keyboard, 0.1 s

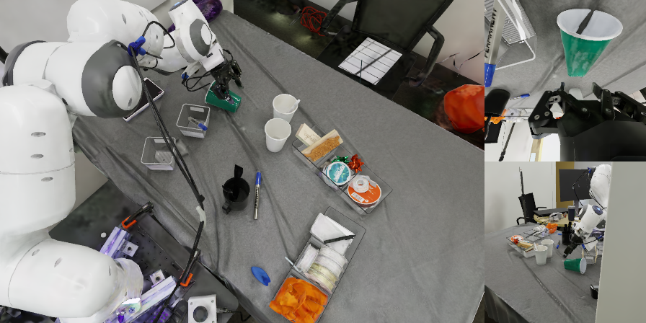R -21 799 681, 44 88 -19, 45 -4 89, 68. Camera 894, 0 89 45, 100 0 0

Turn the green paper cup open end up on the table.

-
